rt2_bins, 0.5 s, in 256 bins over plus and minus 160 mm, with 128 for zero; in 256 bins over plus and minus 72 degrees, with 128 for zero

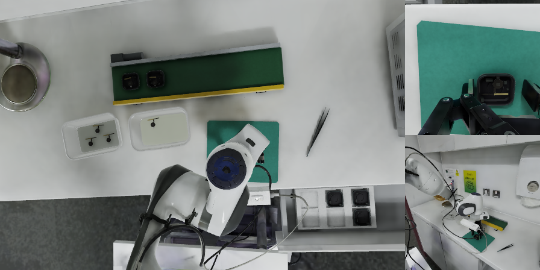R 478 -158 23, -2 -1 -100, -7 100 -1, 65. Camera 549 -210 917, -1 17 -99, 0 -99 -17

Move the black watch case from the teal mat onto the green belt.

0 128 128 128 128 128 128 67
